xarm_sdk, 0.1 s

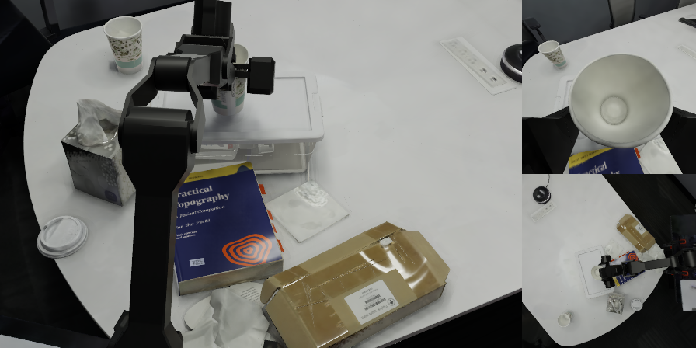R 616 63 221, 75 7 -66, 10 -99 1, 78. Camera -247 -179 922, 67 14 -73, 20 -98 0
arm.set_servo_cartesian([615.8, 63.5, 221.0, 178.8, -48.5, 6.8])
arm.set_gripper_position(769)

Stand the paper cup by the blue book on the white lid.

arm.set_servo_cartesian([621.6, 64.9, 209.1, 178.5, -47.9, 6.6])
arm.set_gripper_position(755)
